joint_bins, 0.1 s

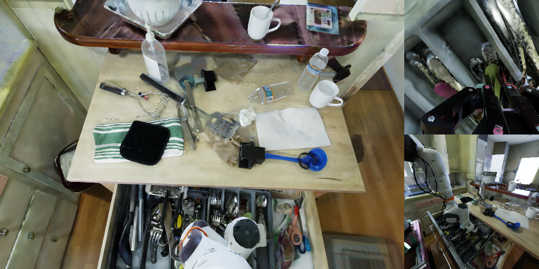R joints -29 25 -1 -147 5 172 1, 370 -226 -156, 0 0 -100, 60 80 0, 13. Camera 309 -111 802, 46 3 -89, 9 -100 1

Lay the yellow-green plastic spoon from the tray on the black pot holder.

129 120 127 126 127 122 129 0
